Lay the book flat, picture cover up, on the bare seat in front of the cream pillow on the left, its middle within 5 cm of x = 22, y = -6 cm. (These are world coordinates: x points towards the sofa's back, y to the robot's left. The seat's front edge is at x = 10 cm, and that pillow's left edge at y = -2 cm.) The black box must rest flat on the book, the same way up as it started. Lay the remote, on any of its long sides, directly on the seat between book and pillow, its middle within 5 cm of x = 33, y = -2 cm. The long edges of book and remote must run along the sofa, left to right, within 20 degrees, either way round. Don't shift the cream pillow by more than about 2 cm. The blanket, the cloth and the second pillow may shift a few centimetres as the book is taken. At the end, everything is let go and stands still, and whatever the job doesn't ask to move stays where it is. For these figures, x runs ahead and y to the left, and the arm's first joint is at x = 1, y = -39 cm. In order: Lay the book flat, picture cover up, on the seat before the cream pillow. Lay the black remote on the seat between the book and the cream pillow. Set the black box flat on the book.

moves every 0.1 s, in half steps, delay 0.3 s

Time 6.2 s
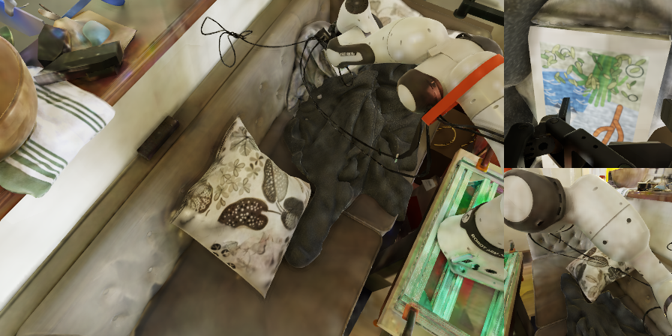C563 R591755511512590541441473576087e611650380

R507512497
R508510496
R509510494
R510508493
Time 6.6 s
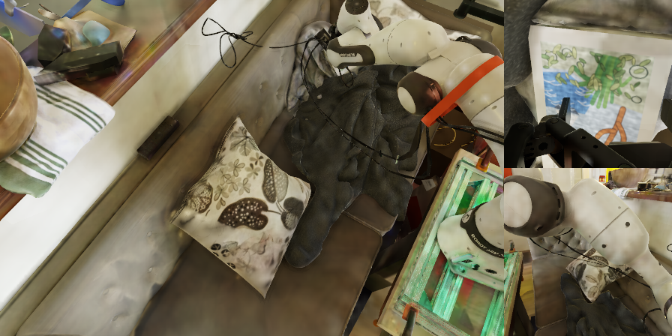C563 R592757511513591541441474576087e612651380

R513510489
R515514486
R520518482
R522518479
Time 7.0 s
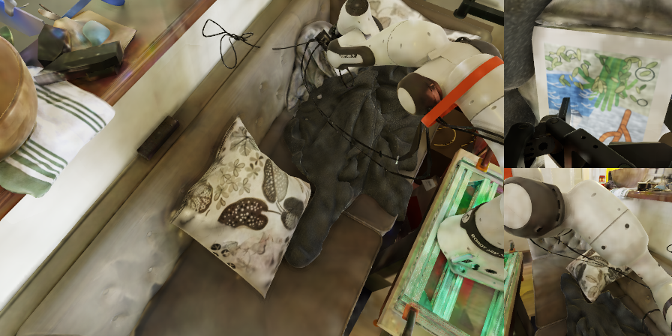C563 R592758511512591541441474576087e612652380

R526520474
R500500500500500500500
R500500500
hold
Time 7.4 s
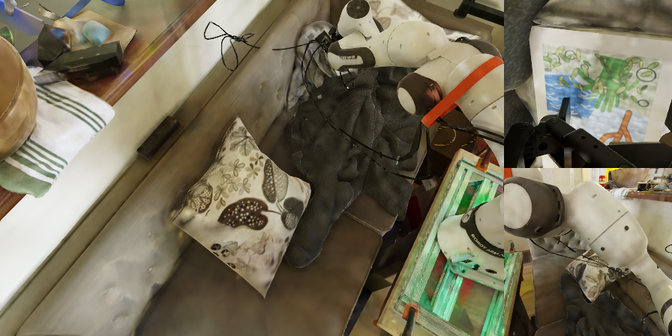C563 R592758511511590543440472575087e612652380

hold
hold
R504506498
R506510495
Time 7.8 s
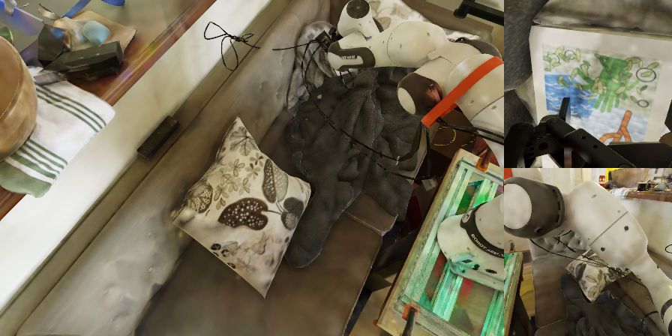C563 R592758511512590542440472575087e612652380

R509516491
R513522489
R516520484497500498500
R519518477
R521510471494502495500
R524500463490502493500
R526492454489504492500
R529484447485504489500
R529480439484506488500
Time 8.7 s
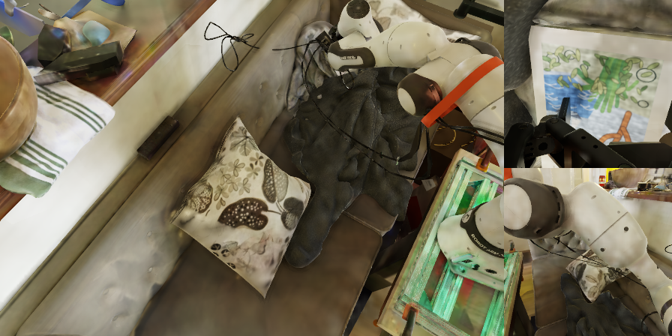C563 R592758511511590542440472575087e612651380

R530476435482506487500
R530476431481506486500
R531476426479506488500
R532476425479506488500
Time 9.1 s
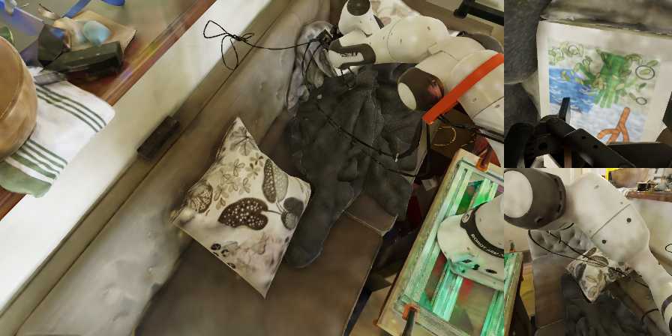C563 R594755509514591540440475576087e610646380

R533478423478506486500
R535480421478506486500
R534482419478506486500
R535484417481506486500
